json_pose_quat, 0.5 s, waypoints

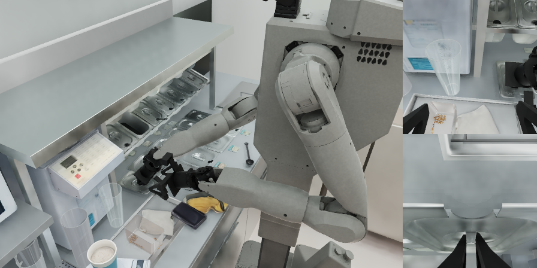R 626 79 38, 50 -7 -86, 12 99 0, 10. L 439 234 236, 92 -4 -39, -4 -100 1, 89. Camera -34 1020 1061, 30 -77 -56, -93 -36 0
{"right": {"position": [0.626, 0.079, 0.038], "rotation": [0.263, 0.060, 0.963, -0.019], "gripper": 0.010}, "left": {"position": [0.439, 0.234, 0.236], "rotation": [0.013, 0.834, -0.015, 0.552], "gripper": 0.089}}

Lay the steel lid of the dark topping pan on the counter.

{"right": {"position": [0.656, 0.089, 0.016], "rotation": [0.265, 0.059, 0.962, -0.018], "gripper": 0.023}}
